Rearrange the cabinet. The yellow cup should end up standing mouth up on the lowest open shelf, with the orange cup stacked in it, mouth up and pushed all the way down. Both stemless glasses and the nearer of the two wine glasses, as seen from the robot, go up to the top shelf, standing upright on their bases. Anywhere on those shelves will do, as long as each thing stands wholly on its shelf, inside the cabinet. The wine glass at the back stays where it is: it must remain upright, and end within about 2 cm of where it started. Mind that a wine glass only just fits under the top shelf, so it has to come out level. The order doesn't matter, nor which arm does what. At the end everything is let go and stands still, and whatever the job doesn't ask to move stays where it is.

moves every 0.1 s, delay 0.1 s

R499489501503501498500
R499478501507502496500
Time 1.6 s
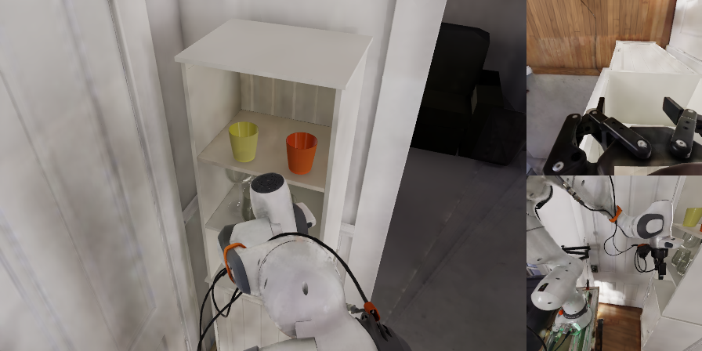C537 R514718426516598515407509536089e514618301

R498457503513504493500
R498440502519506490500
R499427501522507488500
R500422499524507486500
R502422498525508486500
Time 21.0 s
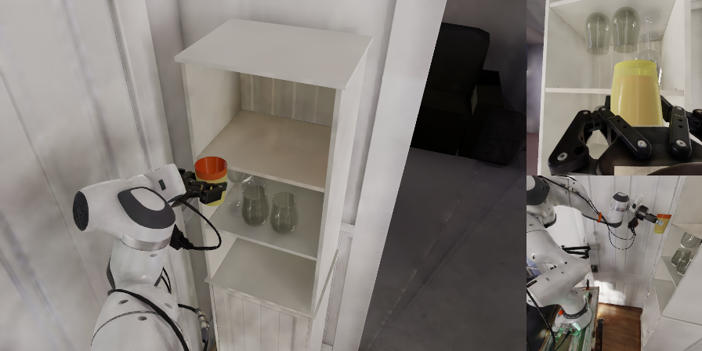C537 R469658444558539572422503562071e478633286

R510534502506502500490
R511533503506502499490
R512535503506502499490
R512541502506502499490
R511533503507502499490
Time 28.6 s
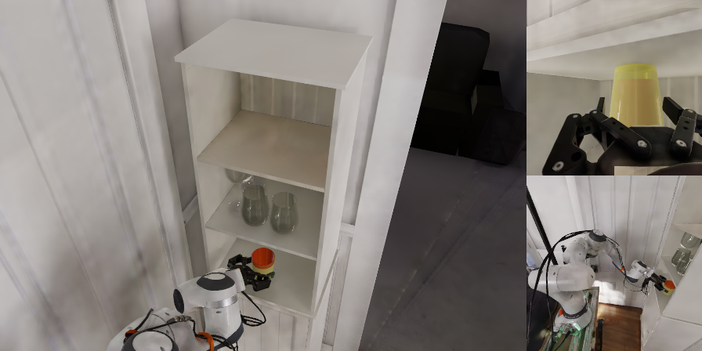C537 R501770474569535564432499574088e444690335

hold
hold
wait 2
R491499491
R481499483
R471499473
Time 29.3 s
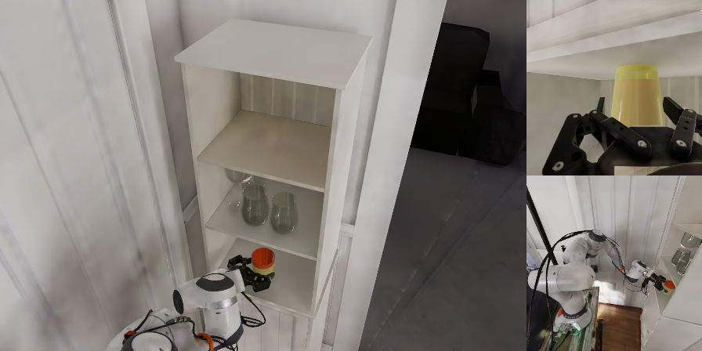C537 R500770474569534564432499574088e444690333

R465500466
R465501463
R466499463499500500500
R468496464
R469493465500500500500
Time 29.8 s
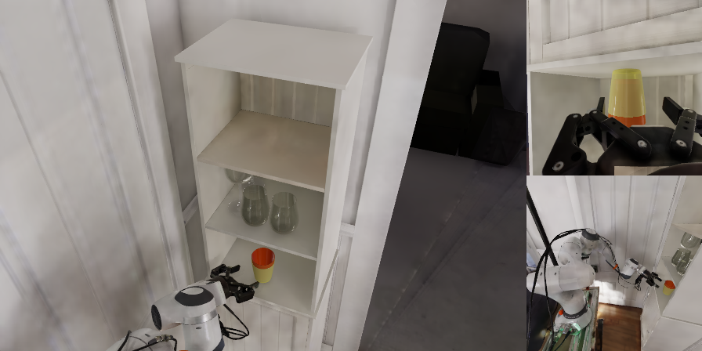C537 R487768463569532565432499573088e441688321

R470479467500499500500
R471465469500499499500
R480447478501499499500
R489435486
R497429494498499499500
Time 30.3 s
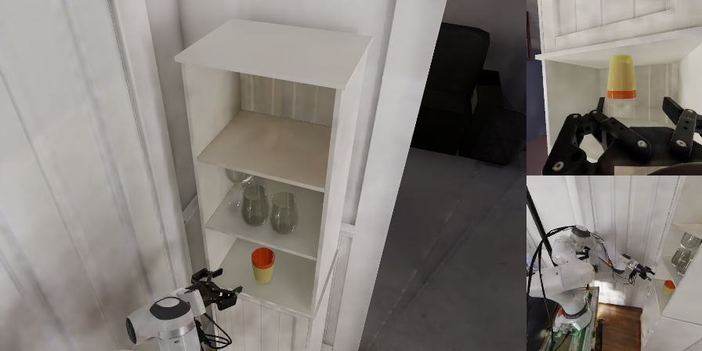C537 R475757452568528568430497572088e441682306

R502428498497499498500
R503429500497498497500
R502430500497498497500
R500430500497497496500
R499430500497497496500
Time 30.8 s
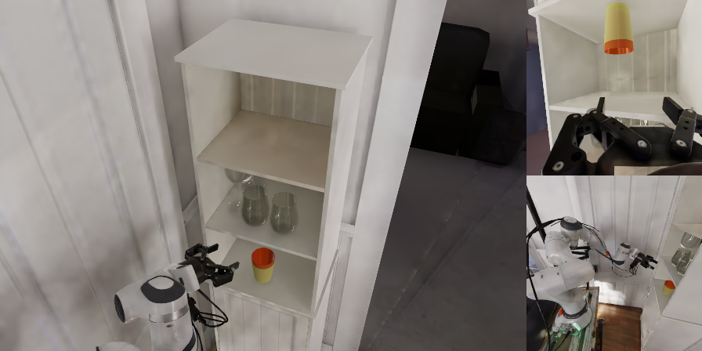C537 R474728452568525569430495571088e445671298

R500431504497497496500
R502432508497497495500
R505445520498497495500
R506456532498497495500
R506473531498497496500
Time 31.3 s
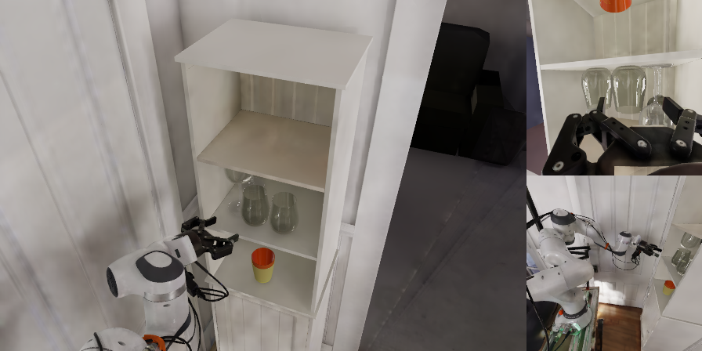C537 R475703454568523570429496570088e449662295

R505484527498497496500
R503491521498497496500
R499494516498496496500
R496495513498496496500
R495496512498496496500
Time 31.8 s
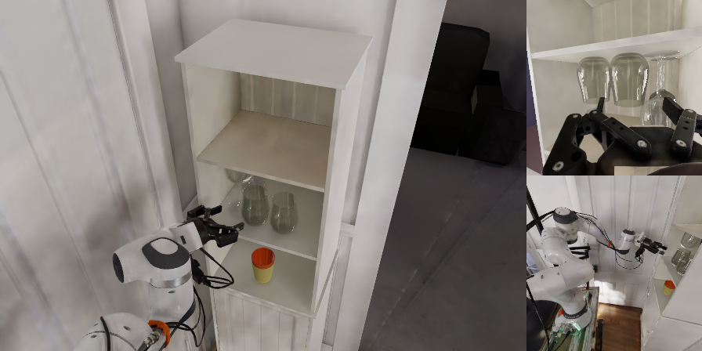C537 R478698458569522569430496571088e450660299

R495496512498496497500
R495496512498496497500
R495496512498496497500
R497496510498497497500
R498498508498498498500
R499500504
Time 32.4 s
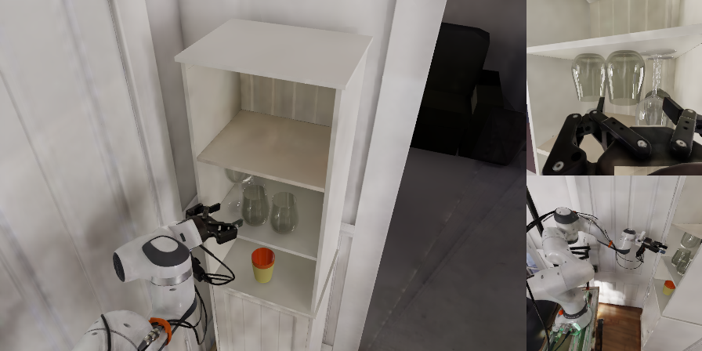C537 R477697461567521571427499569088e450660300

R499501501
R498502499
R499502499
R499502499
hold
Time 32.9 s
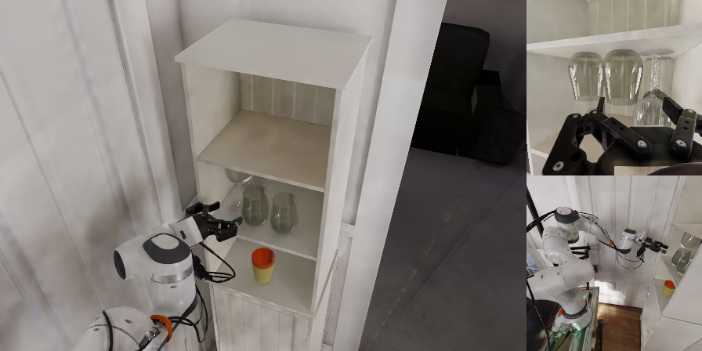C537 R477697462567521572427500568088e450660301

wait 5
R509499509501504500500
R518499519501507500500
R528499528501507500500
R534499534501507501500
R535499534500505501500
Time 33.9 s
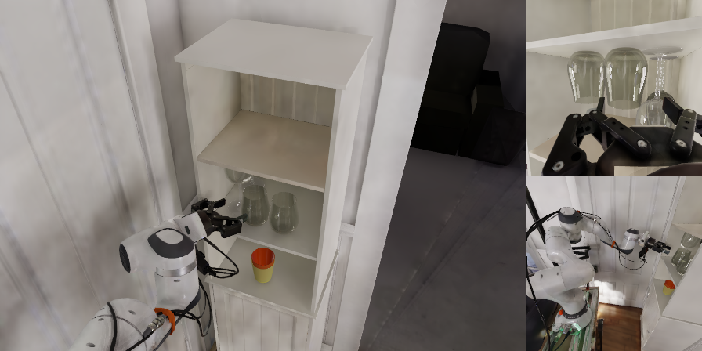C537 R482697466570521569430500571088e449660307

R532500534
R523501528
R517502523
R508502514
R501502508
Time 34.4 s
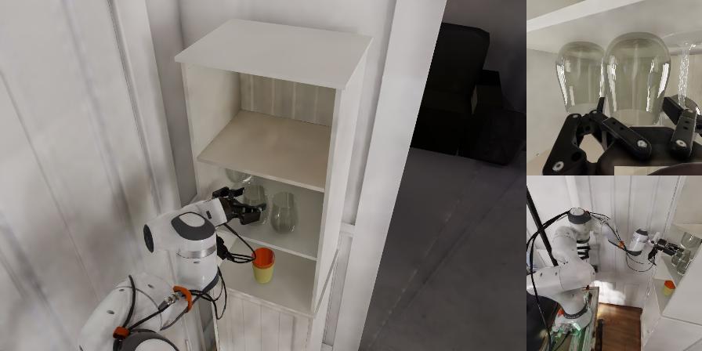C537 R494697477572521566433500574088e450661318

R497501504
R496501502
R497501502500499500460
R498500502500499500460
R498500501500499500460
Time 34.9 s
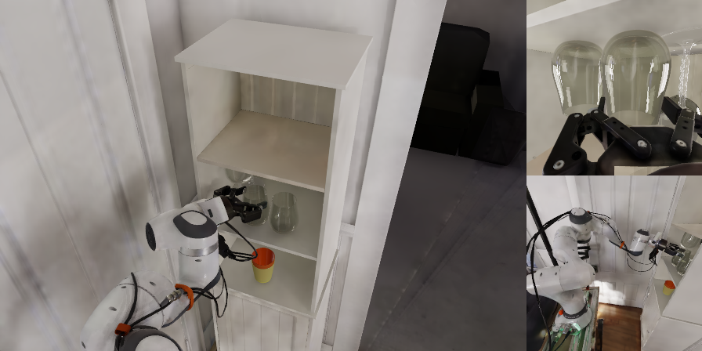C537 R494697478572521566433500574082e450661320

R499500501500499500460
R498500496500500500460
R498499491501500500460
R495498484
R493498478
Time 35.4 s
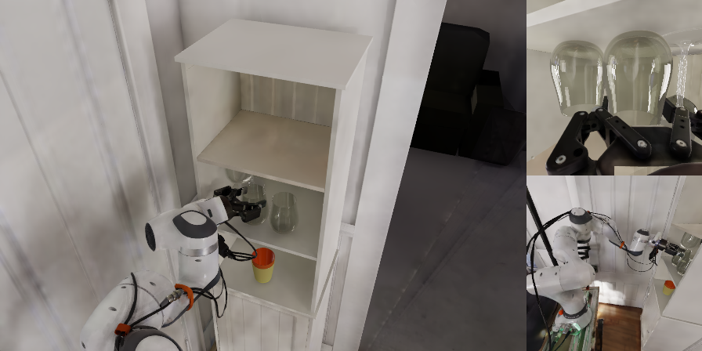C537 R494697478571522567432500573077e450661319

R494497476
R494496476
R496495478
R498494481
R500494482501503500490
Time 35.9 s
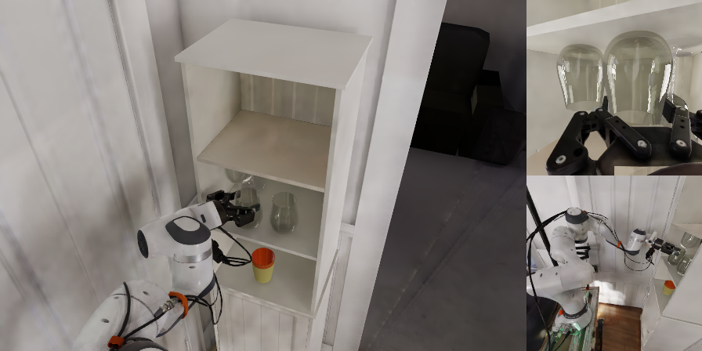C537 R489697473570522568430500571077e449660314

R502493484501504500490
R501492487501504500490
R500491489501504500490
R499490491501503500490
R500490492501503500490
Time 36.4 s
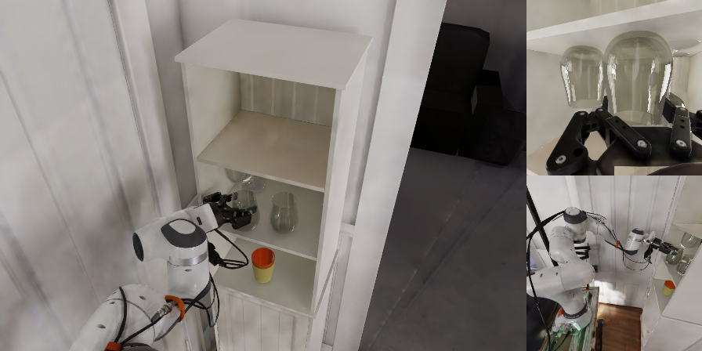C537 R487697471570521568430500572077e449660312

R501490492501503500490
R503490493501503500490
R503490493501504500490
R503491493501504500490
R503491493501503500490
R502492494
